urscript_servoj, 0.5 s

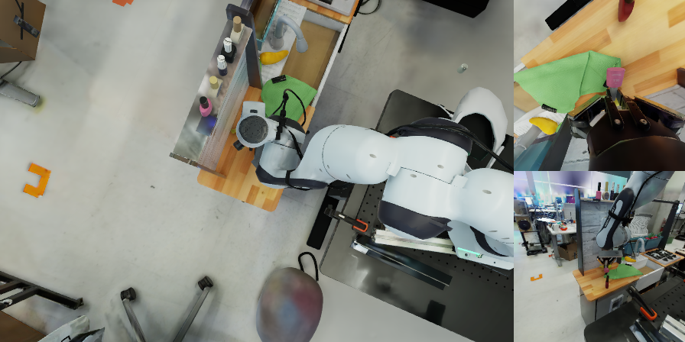R joints 4 69 -3 -84 -6 158 33, 679 5 47, 8 -8 -99, 41 91 -4, 16. Camera 584 162 1259, 2 -5 -100, -91 -42 0
servoj([0.0723, 1.2003, -0.0597, -1.4733, -0.0970, 2.7507, 0.5746])
rq_move(207)

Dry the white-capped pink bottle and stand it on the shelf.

servoj([-0.0340, 1.1020, 0.0829, -1.6663, -0.3349, 2.8717, 0.0918])
rq_move(255)
